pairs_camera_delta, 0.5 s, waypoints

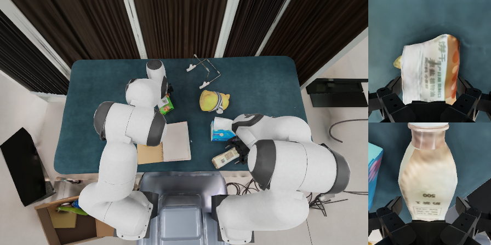R 253 173 1147, -43 52 74, 48 82 -31, 85. L -134 -154 1288, 0 34 94, 93 -34 12, 85. Camera 1169, 0 -34 -94

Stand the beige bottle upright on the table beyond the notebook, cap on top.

R: position x=+0 y=+0 z=+0 rotation rx=-0.1 ry=+0.0 rz=+0.0 grip=-62 | L: position x=+0 y=-1 z=-2 grip=-46
